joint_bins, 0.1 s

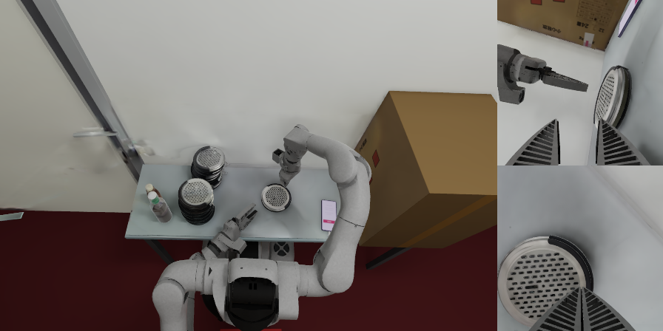R joints 43 -17 -146 -87 121 -57 13, 503 -159 78, 1 -1 -100, 71 -70 1, 0. L joints 134 -2 -4 -127 77 -45 0, 362 -9 82, 78 -63 -1, -19 -22 -96, 47. Camera -152 25 1295, 53 0 -85, 4 -100 3

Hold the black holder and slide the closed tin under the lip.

128 128 128 128 128 128 128 0 121 131 131 130 142 128 133 103
